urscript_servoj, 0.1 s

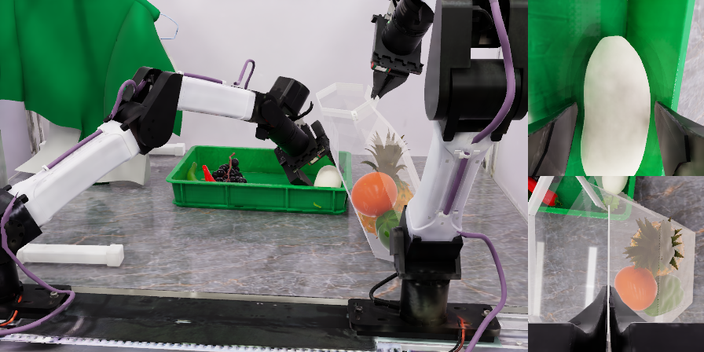R joints 3 61 75 -58 -11 9, 262 -249 276, 68 24 -69, 9 -97 -24, 1. L joints -41 157 140 -25 2 -56, 490 -174 40, 53 -53 -66, 3 -77 64, 65. Camera -733 -149 489, 93 8 -35, 9 -100 0
servoj([0.0564, 1.0704, 1.3034, -1.0203, -0.1858, 0.1609]) # right
rq_move(251) # right
servoj([-0.7175, 2.7454, 2.4480, -0.4283, 0.0410, -0.9703]) # left
rq_move(57) # left

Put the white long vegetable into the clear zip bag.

rq_move(255) # right
servoj([-0.7198, 2.7380, 2.4400, -0.4254, 0.0378, -0.9687]) # left
rq_move(58) # left
